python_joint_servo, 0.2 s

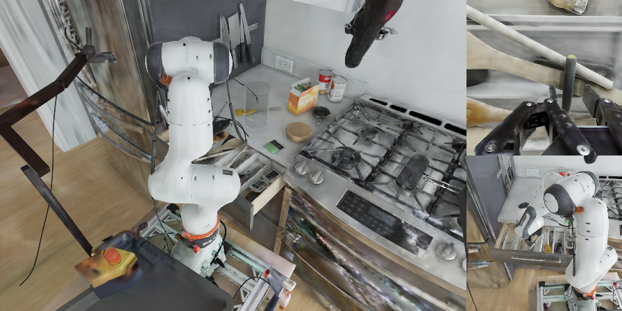R joints 32 16 6 -139 -4 155 -40, 379 301 -84, -1 -1 -100, -99 15 1, 36. Camera -374 -389 845, 60 41 -69, 56 -83 0
arm.servo_j([0.553, 0.285, 0.110, -2.422, -0.077, 2.703, -0.697])
arm.gripper.move(0.036)

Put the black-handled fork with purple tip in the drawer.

arm.servo_j([0.552, 0.269, 0.113, -2.423, -0.072, 2.688, -0.699])
arm.gripper.move(0.041)
